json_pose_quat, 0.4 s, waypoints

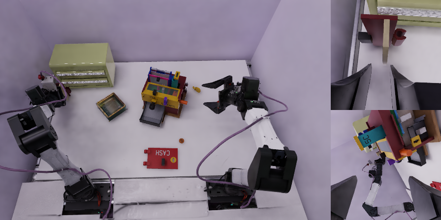R 354 -212 223, 66 58 -48, -48 -17 -86, 87. L 464 507 61, 85 4 -52, 6 -100 2, 31. Camera -156 -6 958, 51 -3 -86, -4 -100 1
{"right": {"position": [0.354, -0.212, 0.223], "rotation": [0.482, -0.746, 0.429, -0.165], "gripper": 0.087}, "left": {"position": [0.464, 0.507, 0.061], "rotation": [0.006, -0.872, -0.030, -0.488], "gripper": 0.031}}

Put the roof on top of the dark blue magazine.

{"right": {"position": [0.354, -0.213, 0.223]}, "left": {"position": [0.481, 0.503, 0.065], "rotation": [0.012, -0.863, -0.021, -0.504], "gripper": 0.030}}
